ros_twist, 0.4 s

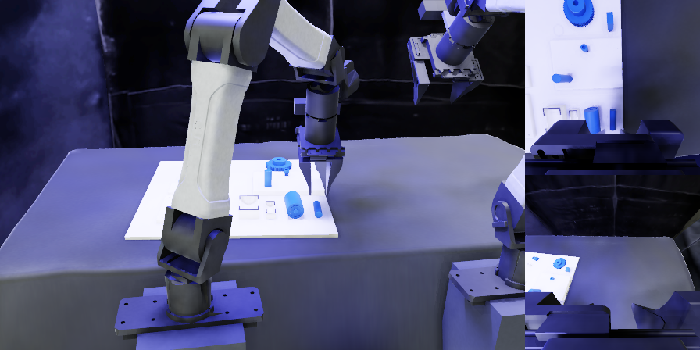R 330 -249 209, 70 0 -71, -1 -100 -1, 74. L 258 2 60, 24 -5 -97, -16 -99 1, 29. Camera -576 231 441, 92 -13 -38, -14 -99 0

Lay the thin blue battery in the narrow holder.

right_twist: {linear: {x: 0.000, y: 0.000, z: 0.000}, angular: {x: 0.00, y: 0.00, z: 0.00}}
right_gripper: {position: 0.074}
left_twist: {linear: {x: 0.007, y: -0.003, z: -0.032}, angular: {x: 0.00, y: 0.00, z: 0.00}}
left_gripper: {position: 0.029}
